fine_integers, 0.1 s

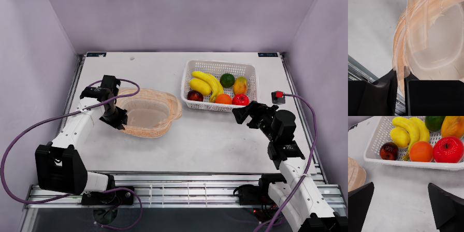R 282 -226 177, 91 33 -23, 18 -85 -49, 84. L 245 254 132, 21 9 -97, 87 -48 15, 11. Camera -204 30 933, 52 2 -85, 0 -100 -2
28171,-22594,17681,-21118,1950,-15135,8400,24493,25376,13207,26464,15855,3583,1066

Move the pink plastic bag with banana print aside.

28174,-22593,17687,-21117,1948,-15138,8400,20661,22903,12927,26386,16408,3287,0
